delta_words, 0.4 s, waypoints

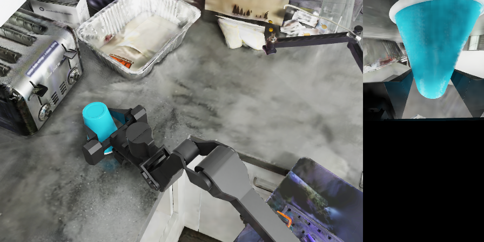R -211 930 651, -72 8 69, -70 -4 -72, 69. Camera 1022, 0 82 57, 100 0 0

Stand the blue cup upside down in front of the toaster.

R right 3 down 1 near 3 open 17
